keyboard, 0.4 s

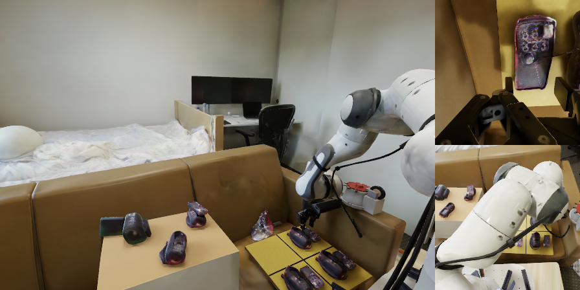R 438 667 884, -1 100 3, -93 0 -38, 48. Camera 776, 0 28 96, 100 0 0

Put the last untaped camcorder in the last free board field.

> a43 r82 s14 e2 x1
